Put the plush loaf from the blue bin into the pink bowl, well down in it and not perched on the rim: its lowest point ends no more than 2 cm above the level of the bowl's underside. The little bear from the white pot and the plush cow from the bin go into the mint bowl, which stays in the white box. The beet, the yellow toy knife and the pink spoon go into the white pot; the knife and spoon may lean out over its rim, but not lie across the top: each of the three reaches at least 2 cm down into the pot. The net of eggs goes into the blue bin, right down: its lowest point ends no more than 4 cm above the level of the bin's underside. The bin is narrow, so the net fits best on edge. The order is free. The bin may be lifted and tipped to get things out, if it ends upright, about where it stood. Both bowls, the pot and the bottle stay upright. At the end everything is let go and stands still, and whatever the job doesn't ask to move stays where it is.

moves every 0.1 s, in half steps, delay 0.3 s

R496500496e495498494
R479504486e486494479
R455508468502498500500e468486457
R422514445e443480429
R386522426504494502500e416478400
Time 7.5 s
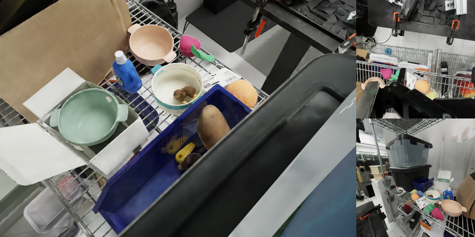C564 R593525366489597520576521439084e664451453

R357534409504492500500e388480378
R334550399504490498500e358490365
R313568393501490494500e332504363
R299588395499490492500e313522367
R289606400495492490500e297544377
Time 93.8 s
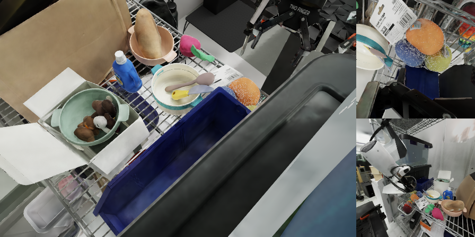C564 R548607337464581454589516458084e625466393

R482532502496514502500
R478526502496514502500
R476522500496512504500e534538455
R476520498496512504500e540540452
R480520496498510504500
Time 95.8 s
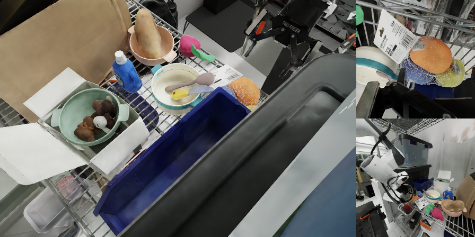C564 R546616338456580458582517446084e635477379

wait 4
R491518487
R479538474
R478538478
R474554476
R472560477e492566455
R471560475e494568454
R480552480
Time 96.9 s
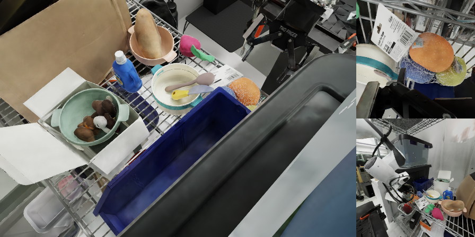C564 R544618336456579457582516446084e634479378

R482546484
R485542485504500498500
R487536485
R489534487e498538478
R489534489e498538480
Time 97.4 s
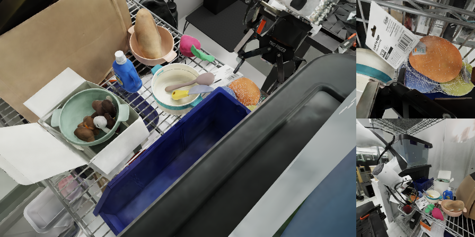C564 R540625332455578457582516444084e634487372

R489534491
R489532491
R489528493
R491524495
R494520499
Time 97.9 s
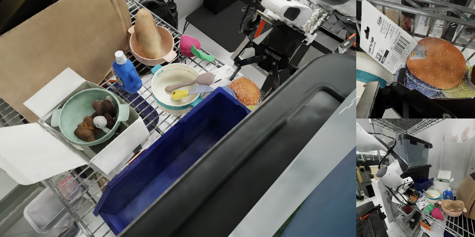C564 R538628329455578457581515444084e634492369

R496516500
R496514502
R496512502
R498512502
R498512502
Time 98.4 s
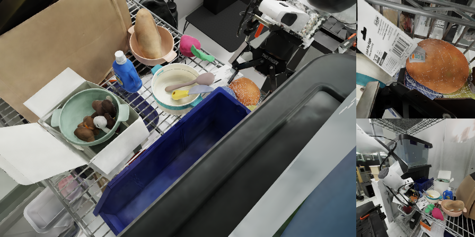C564 R537630329455578457581516444084e634494368

R500510500
R502508500
R502504500
hold
hold
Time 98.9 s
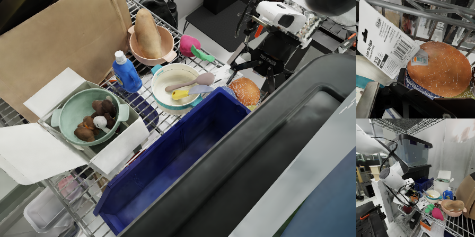C564 R537631329456579458582516445084e634495368

hold
R500498500500500500460
R500498500500500500460
R500498500500500500460
R502498502500500500460
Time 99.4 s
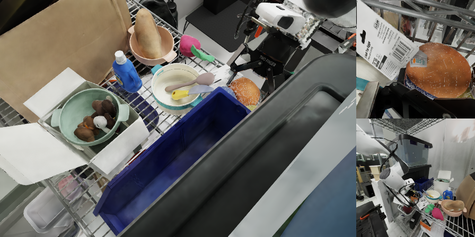C564 R537632329456580458582516445083e633496368

R502498502500500500460
R502498502500500500460
hold
hold
hold
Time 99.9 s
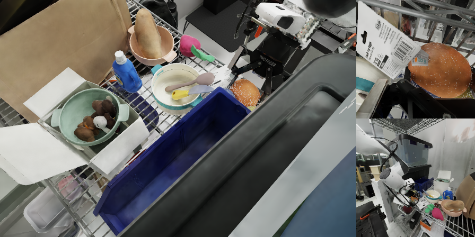C564 R537632329456579458582516445071e633495368

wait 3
R510484503489500495490
R518468504481500488490
R525454506470500483490
R529442507464500481490
R529436509458500478490
R529434509453500474490
R525436512451500473490
R523440512449500473490
R523442514449500473490
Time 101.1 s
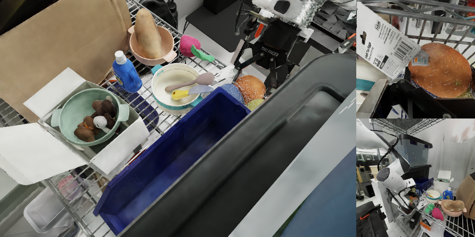C564 R540626329465574443583496444071e628487374

R523444514449500473490
R523444512449502473490
R523444512449502473490
R521438512453504468490
R519432512457504466490
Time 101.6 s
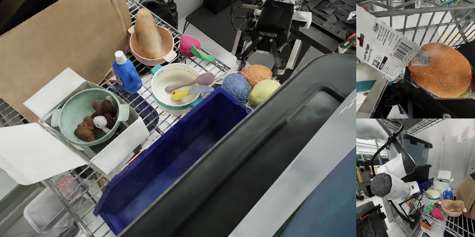C564 R542619332475561425580469449071e620479382

R515414511474510462490
R513400509490514457490
R510386503500516454490
R506378503508518453490
R498384502512520453490
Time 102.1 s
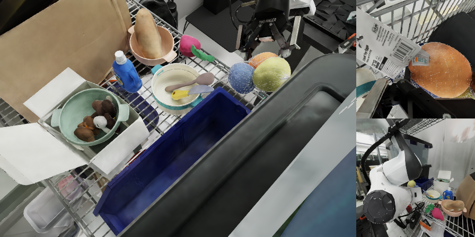C564 R545610334484546413569442457071e614475389

R496396500514520452490
R487412493514520452490
R476426484516520452490
R461438476516522452490
R451448469518522452490
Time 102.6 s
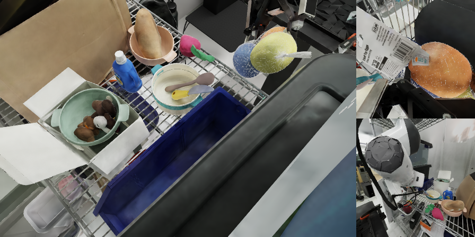C564 R545592333491555417544428447071e619462403

R446456463518520452490
R442462459520520452490
R435470452519520450490
R433478446519518450490
R430492436518516452490
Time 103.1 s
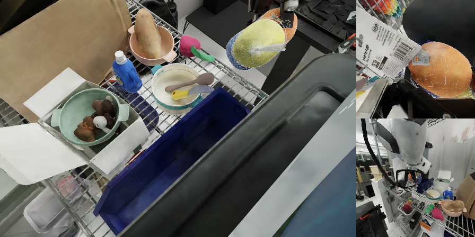C564 R538579329500564423515424437071e620459408

R429502430518514454490
R437512434516512460490
R439522427517508466490
R440526421515506470490
R441528413513506471490e435594432
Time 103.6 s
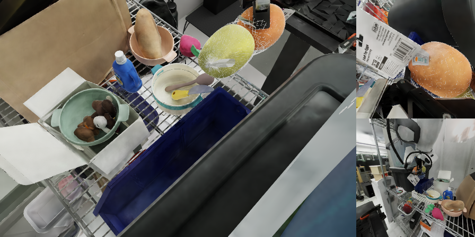C564 R528570319511568428487429431071e616464402

R457528432512504479490e447576449
R457528428510502479490
R457526424510502477490
R451524412510502475490
R463524431510502479490
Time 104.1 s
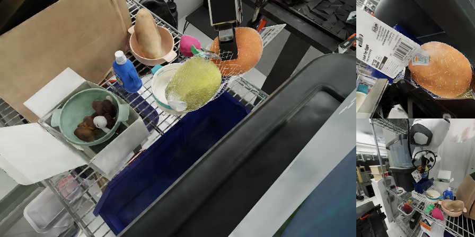C564 R518571307517571431473436428071e608475392

R465532427510500481490
R467536427510500481490
R469534425508500481490
R473534432508498483490
R482538441507496487490
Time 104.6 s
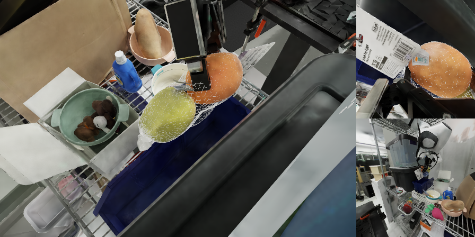C564 R509571296521571432464441427071e600487387

R489538451505496489490
R498538456505494491490
R504534459505494491490
R507532463505494491490
R509530467503494492490
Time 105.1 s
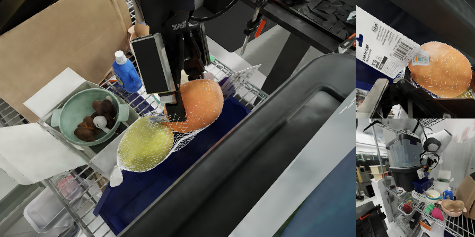C564 R502574287523571433460445427071e592501386

R511530469503494492490
R511530469503494492490
R515528472503494492490
R520526478503494494490
R522524482503494494490
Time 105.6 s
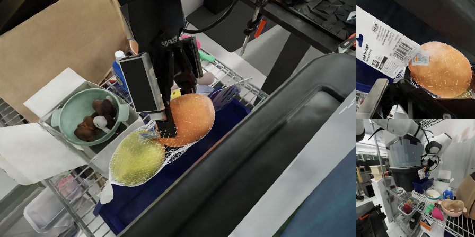C564 R500576283524571434459445427071e588508386

R525522484503496492490
R525520486503496492490
R525520486503496492490
R521518488503496494490
R513512491
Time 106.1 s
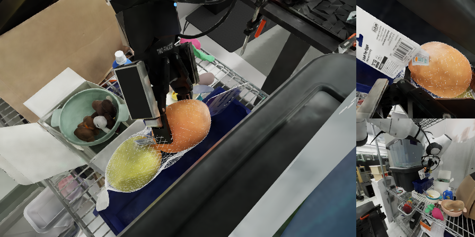C564 R499577282524571434459445427071e586512386

R508504495
hold
R498494502
R498494502
hold
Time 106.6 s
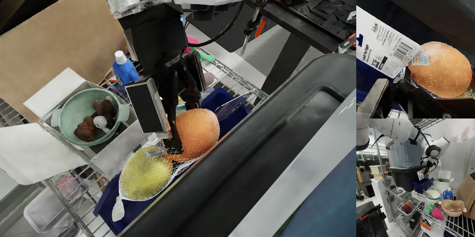C564 R503580280528571435459448425071e586515386

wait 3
R504524498
R506546495500504500490
R507566491
R507576487498508502490
R504578482498510504490
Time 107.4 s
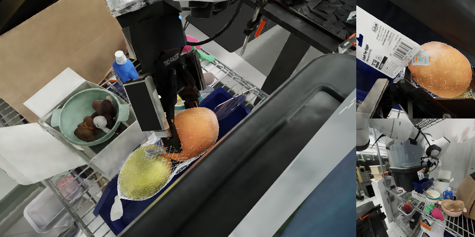C564 R502580280528571435459448425071e585516386

R504576480497510506490
R504574480501508510490
R504572484503508512490
R501550488503506510490
R499546490505506512490
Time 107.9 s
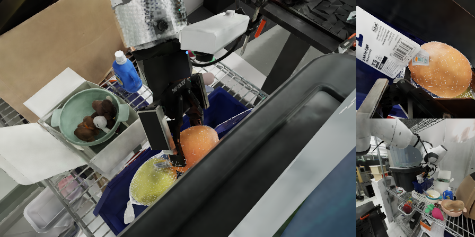C564 R504593279526573437456451425071e586520384

R497544494507506513490
R496544496509508515490
R496536500509506513490
R496534502511506511490
R492530505511506511490
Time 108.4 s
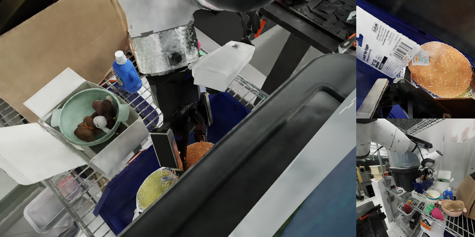C564 R506603277522576439455452425071e589523381

R491528507511506511490
R490528505509506511490
R492528505509506511490
R492530505511506511490
R494528505511506509490
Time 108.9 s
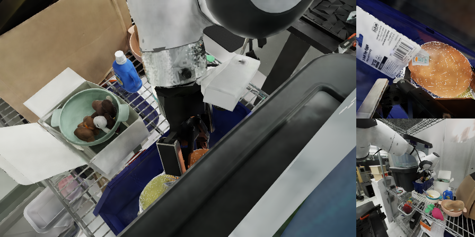C564 R506608276518579442456453423071e591525379

R494522505509504509490
R492514503505504508490
R490510503505504508490
R490508503503504506490
R490506503503502508490
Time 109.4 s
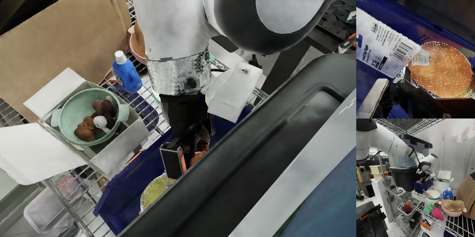C564 R507611276515582444456455422071e592526378

R490506503503502508490
R494506505503502506490
R496506504
R498504504
R498500504
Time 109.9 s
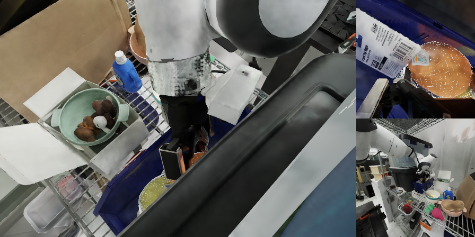C564 R506612276513582444456455422071e592526378

hold
hold
hold
hold
hold
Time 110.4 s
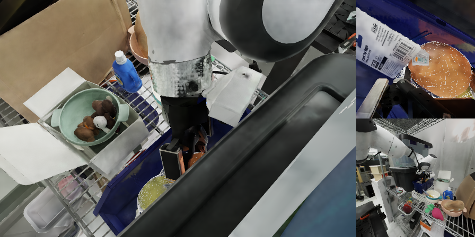C564 R505613276512583445456455422071e593526378

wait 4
R502496500500500500514
R502498500500500500513
R502498500500500500513
R502500500500500500507
hold
R504502502
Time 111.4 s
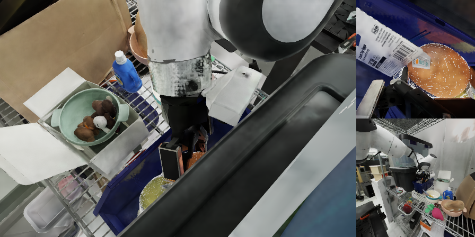C564 R505612276512583445456455422085e593526378

R502502502
hold
hold
hold
hold
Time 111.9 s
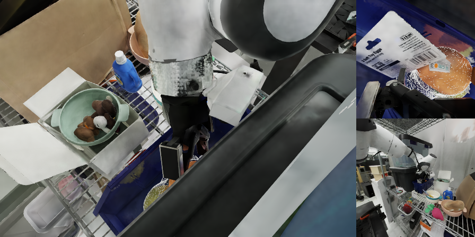C564 R506612276512583445456455422084e593525377

R496480502496496498500
R494460505491494495500
R491436511487494491500
R493420515485492487500
R494404523483490486500
R497392526480490484500
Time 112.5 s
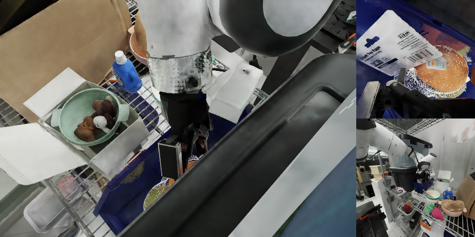C564 R505610277512582445457454422084e593524378

R494384547483492486500
R492378565487494487500
R500406582495500492500
R509434594506504497500
R518462601514508501500
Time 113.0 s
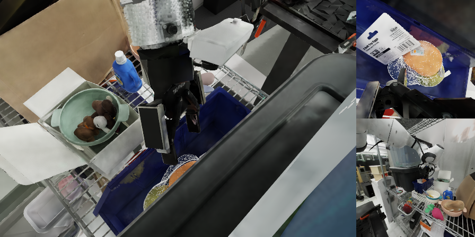C564 R501593282517578440458451424084e591514381

R525482574512506501500
R527494574516508504500
R520502582519512508500
R515506595523516512500
R511500575517512508500
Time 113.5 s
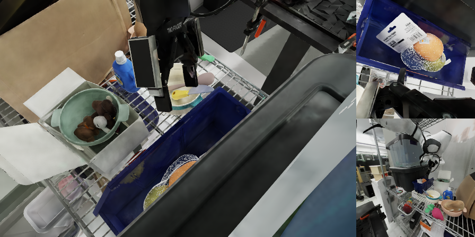C564 R500582297516580442455454423084e596498384

R511496577519512508500
R508494586521514510500
R505494596523518512500
R503490572517516508500
R505488572517518508500
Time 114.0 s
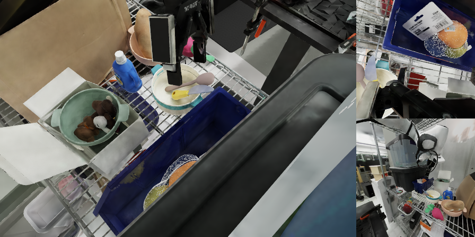C564 R503584312508588453453462421084e605488383

R503488578519520510500
R501490590523522512500
R500488566517518508500
R501486568517518510500e533470511
R497484575519520512500e535472509
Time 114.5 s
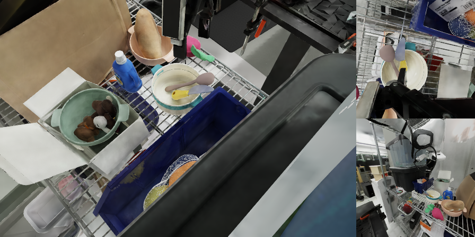C564 R505586327499594466450470419084e613482383

R496484587521522514500
R496480565515520511500
R496486565517520512500
R497490571519522514500
R495494575522522516500
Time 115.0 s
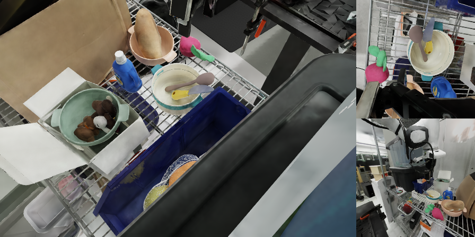C564 R508588344490598482444479420084e621477383

R497510573526524518500
R497526569530526519500
R489524551526524520500
R484540540530524521500
R481548528530522523500
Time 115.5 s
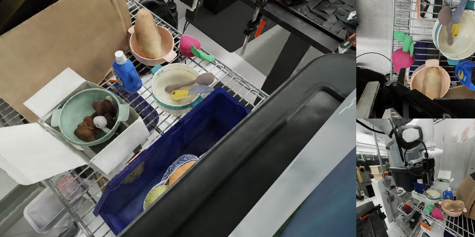C564 R512592359484599497438488423084e628477381

R478550522531522525500
R471530513522516522500
R468526505520514520500
R466520501516514519500
R468518497514514517500
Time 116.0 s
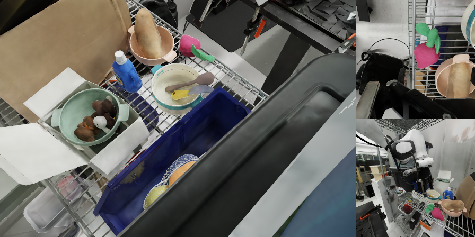C564 R517603366478596516431496428084e634485374

R467516491512512517500
R467514487509510515500
R466512483507508515500
R464510481505508514500
R464510479505508514500
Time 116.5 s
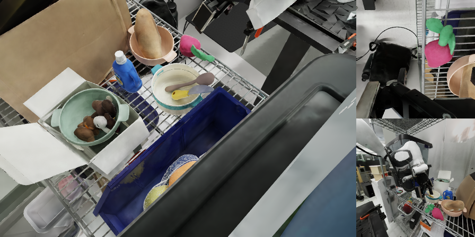C564 R518609369475593525427499431084e638493368

R466508477505508512500
R466508477505508512500
R467502475503506510500
R467498475501504510500
R467496475499504508500
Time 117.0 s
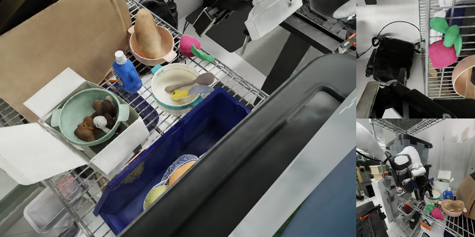C564 R518612370473591530426500433084e639498366

R467494475499504508500
R467492473499504508500
R467492473499504508500
R470494479499504506500
R475494486
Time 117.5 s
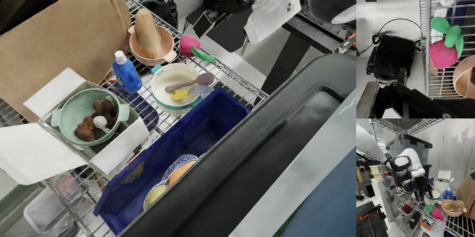C564 R518613370472590532425500434084e640500365

R484496496
R492496501
hold
R506498501
R508500499
